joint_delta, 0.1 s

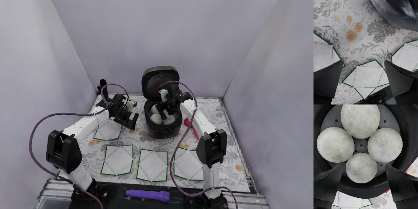R joints 25 119 117 -56 -10 -18, 444 -82 179, 40 36 -84, 71 -71 3, 92. L joints -17 100 84 -50 13 6, 360 164 141, 32 -32 -89, -46 -88 15, 92. Camera -72 -45 850, 66 4 -75, 7 -100 1

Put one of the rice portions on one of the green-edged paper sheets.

R500481491459493503499
